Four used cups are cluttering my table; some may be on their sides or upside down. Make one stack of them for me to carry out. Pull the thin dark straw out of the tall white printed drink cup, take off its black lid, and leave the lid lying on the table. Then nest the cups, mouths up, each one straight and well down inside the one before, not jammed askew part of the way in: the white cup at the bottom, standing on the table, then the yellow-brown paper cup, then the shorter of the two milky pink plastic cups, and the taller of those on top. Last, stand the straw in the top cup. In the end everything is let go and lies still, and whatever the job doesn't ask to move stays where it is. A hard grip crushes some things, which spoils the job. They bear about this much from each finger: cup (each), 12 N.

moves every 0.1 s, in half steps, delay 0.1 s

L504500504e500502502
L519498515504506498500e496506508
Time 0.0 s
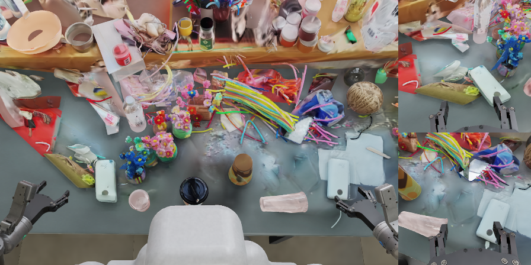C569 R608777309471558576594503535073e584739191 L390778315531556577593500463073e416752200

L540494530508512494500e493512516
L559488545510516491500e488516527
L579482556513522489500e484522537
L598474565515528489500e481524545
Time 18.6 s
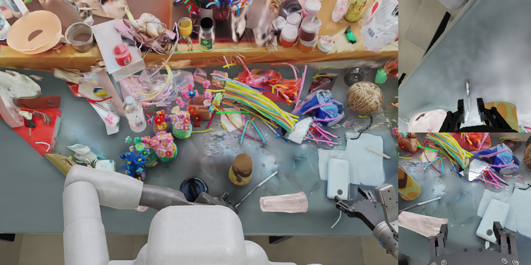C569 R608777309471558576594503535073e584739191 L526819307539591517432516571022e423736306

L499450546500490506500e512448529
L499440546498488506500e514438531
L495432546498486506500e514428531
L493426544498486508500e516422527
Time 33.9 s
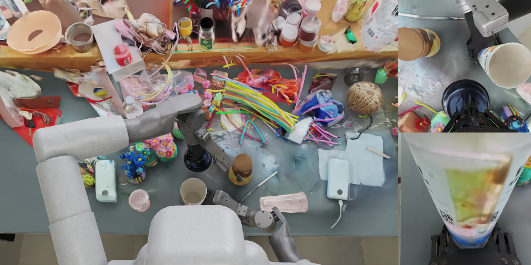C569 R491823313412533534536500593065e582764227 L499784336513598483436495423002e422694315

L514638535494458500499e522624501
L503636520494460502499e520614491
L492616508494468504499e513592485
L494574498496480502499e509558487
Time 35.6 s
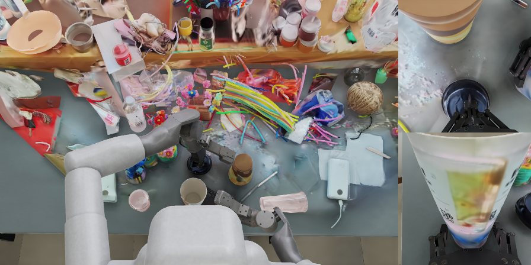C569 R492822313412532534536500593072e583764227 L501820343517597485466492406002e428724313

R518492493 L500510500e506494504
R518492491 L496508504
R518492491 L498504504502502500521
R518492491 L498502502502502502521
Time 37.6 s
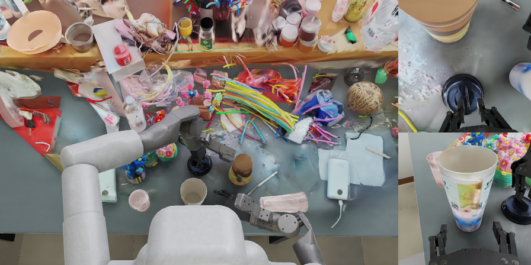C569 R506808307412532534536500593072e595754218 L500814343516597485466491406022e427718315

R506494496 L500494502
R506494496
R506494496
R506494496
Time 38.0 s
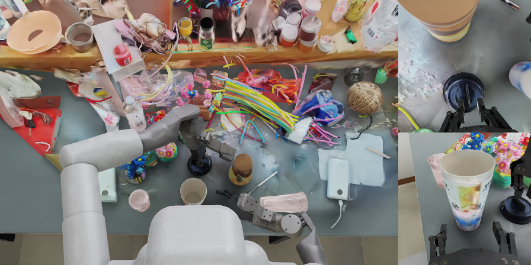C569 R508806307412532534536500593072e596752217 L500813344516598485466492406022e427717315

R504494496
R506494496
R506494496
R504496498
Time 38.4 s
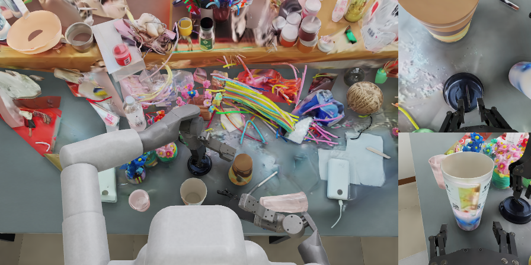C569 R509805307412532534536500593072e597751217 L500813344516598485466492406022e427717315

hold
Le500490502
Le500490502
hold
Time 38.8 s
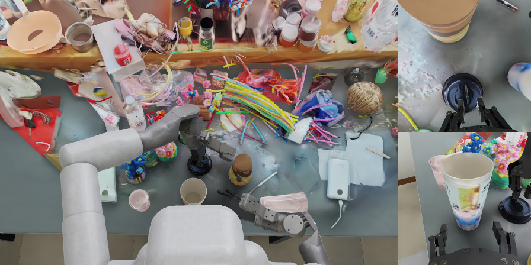C569 R509804306412532534536500593072e598751217 L500813344517597485466491406022e427716315

hold
hold
hold
hold
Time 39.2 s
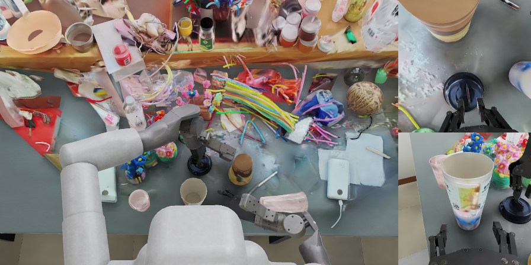C569 R509804306412533534536500593072e598751217 L500813344516598485466492406022e427716315

hold
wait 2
L504498496498500494500e490504497
L513490483489496479500e467516488
L522478473482490459500e436532474
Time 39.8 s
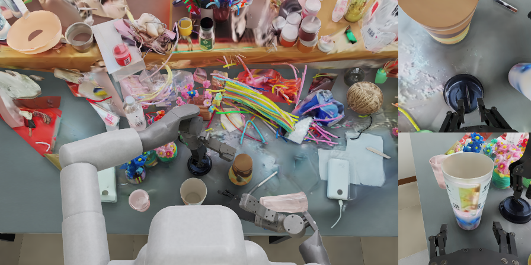C569 R509804306412533534536500593072e598751217 L502812343521596484465491407022e425717314

L523458477479486443500e413544457
L512430491480482431500e398546440
L487404517488476425500e389542424
L456386541500470426500e389532410
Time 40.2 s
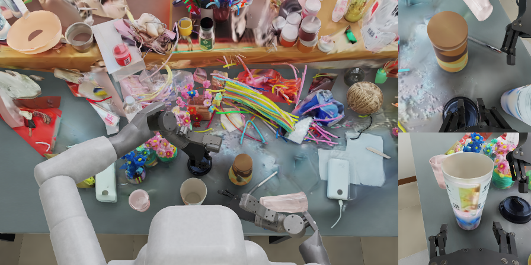C569 R509804306412533534536500593072e598751217 L506800340561575476471493405022e409724305

L427378556510468433500e396520404
L407378555517470445500e412506405
L403390548520472457500e429496416
L416414533516478469500e448492433
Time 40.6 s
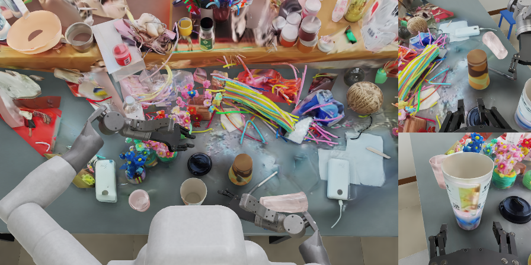C569 R509804306412533534536500593072e598751217 L492774351592540497492511401022e389727288

L445452517511488483500e472492460
L476484505504496496500e489498485
L494498500
hold
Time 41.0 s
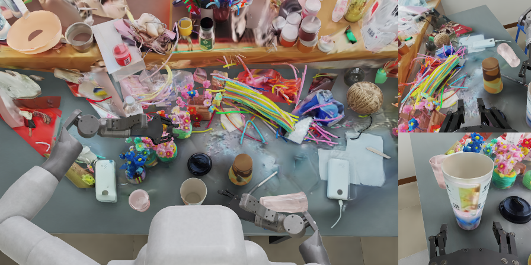C569 R509804306412533534536500593072e598751217 L483765355595529506501518402022e383726280

L500504496
L500504496
L498504498
hold
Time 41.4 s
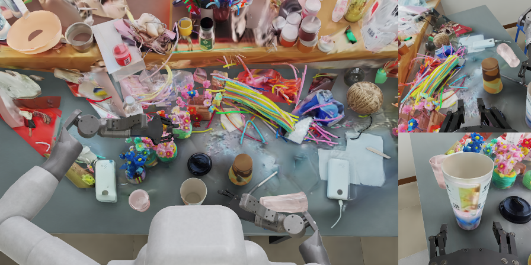C569 R509804306412533534536500593072e598751217 L483765354595530506501518402022e383726280

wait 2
R510500501500502500500e508494502
R537494510500506502500e531476508
R569486524500510504500e559454521
R600482538502516502500e576434534
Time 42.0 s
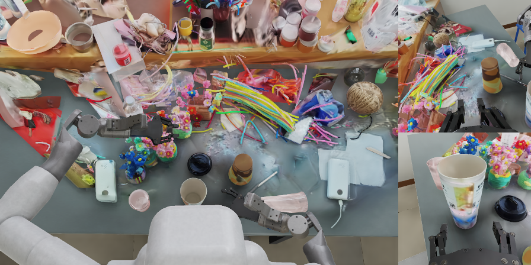C569 R514802308412530537539501592072e602747218 L483765354595530506501518402022e383726280

R619476553502520500500e580418541
R624468561502522500500e575410548
R618464565504522498500e561412549
R597470555504518496500e544426540
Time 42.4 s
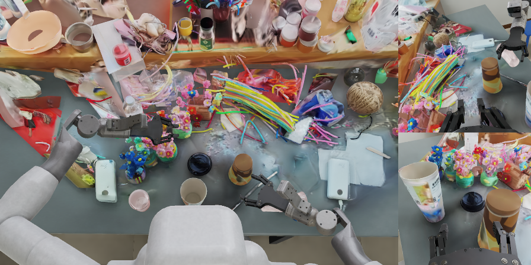C569 R538795320418527551553501585072e617732226 L483765354595530506501518402022e383726280

R562482535502512498500e526454527
R525494513e509482512
R504502502
hold
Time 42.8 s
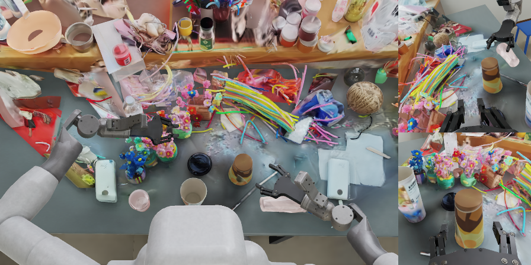C569 R548791327422527557559499581072e622723231 L483765354595530506501518402022e383726280

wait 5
R498500504
R492502506498500498500
R490500509
R488496509498500498500
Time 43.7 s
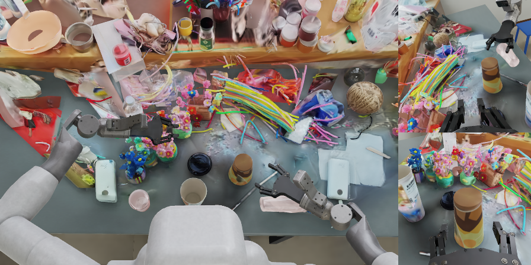C569 R548792327423529557559499581072e622724231 L483765354595530506501518402022e383726280

R485500511
R479504513
R477504515
R479504515
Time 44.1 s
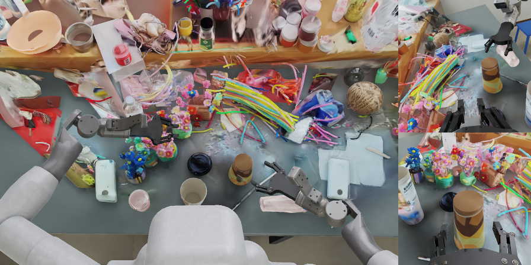C569 R544793330423530557559500581072e621727232 L483765354595530506501518402022e383726280

R479504515
R479506515
R479506515
R477506515
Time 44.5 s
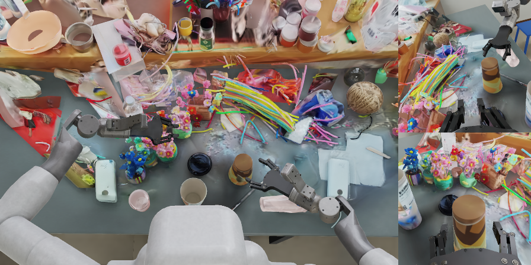C569 R540794333423530557559500580072e618732233 L483765354595530506501518402022e383726280

R477504515
R481504515
R489502511
R488502509
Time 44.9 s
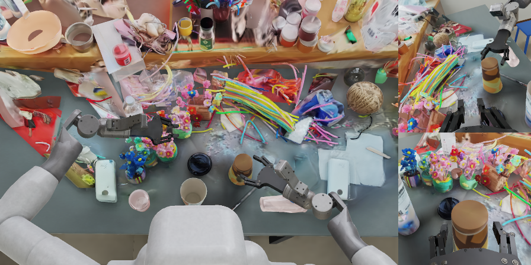C569 R536796336423530557559500580072e616737234 L483765354595530506501518402022e383726280

R486504509
R486504509
R488502509
R490502507
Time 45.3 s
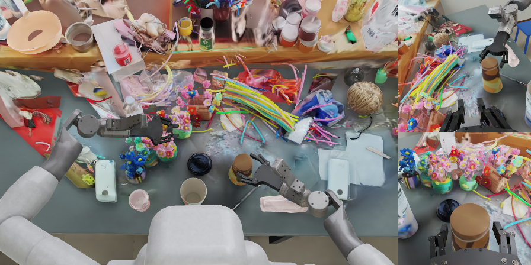C569 R534797337423530557559500581072e614739235 L483765354595530506501518402022e383726280

R492502504
R494502504
R496502502500500500495
R498500500500500500495
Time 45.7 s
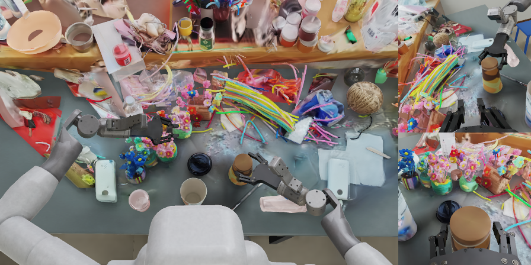C569 R533797338423530557559500581072e613741236 L483765354595530506501518402022e383726280

R500500500500500500494
R500500500500500500494
R500500500500500500494
hold
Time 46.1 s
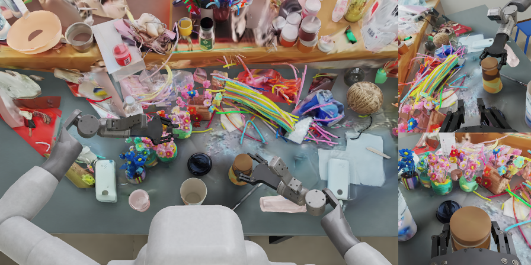C569 R532797338423530557559500581064e613741236 L483765354595530506501518402022e383726280

hold
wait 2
R500500500500500500495
R500500500500500500507
hold
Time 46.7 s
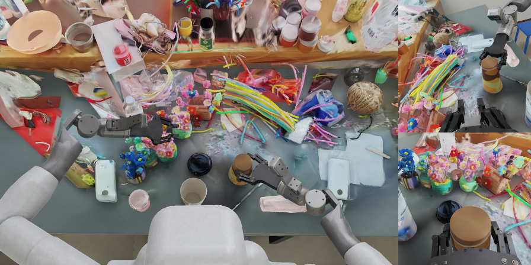C569 R532797338423530557559500581063e613741236 L483765354595530506501518402022e383726280

hold
hold
R500492500
R500484500
R500478500
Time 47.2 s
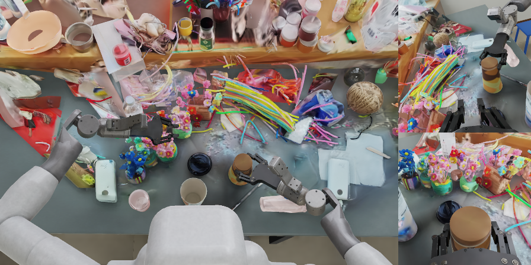C569 R532796338423530557559500581063e614741236 L483765354595530506501518402022e383726280

R500480500
R500480498
R502480498
R502488498
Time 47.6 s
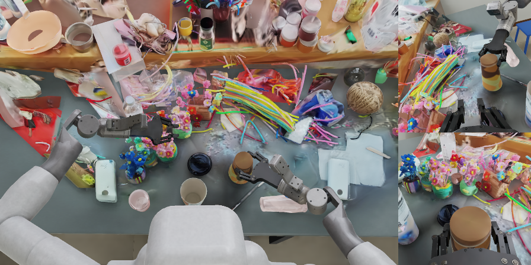C569 R532792338423530557559500581063e615739236 L483765354595530506501518402022e383726280

R502496500
hold
hold
R496496500500500504500e498504500
R486484505499504514500e492512498
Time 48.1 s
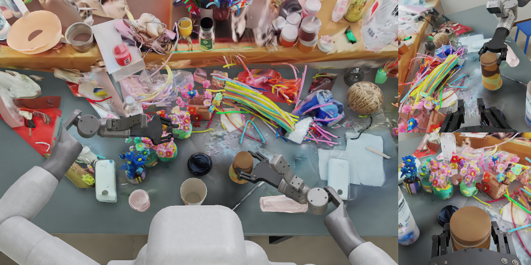C569 R532791338423529557559500581063e615738235 L483765354595530506501518402022e383726280

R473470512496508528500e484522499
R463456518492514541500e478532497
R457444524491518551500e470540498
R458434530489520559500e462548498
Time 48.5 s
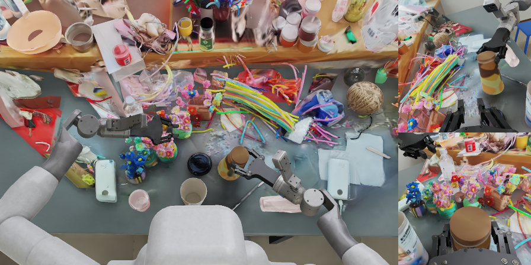C569 R527784342423514562564518575063e612743235 L483765354595530506501518402022e383726280

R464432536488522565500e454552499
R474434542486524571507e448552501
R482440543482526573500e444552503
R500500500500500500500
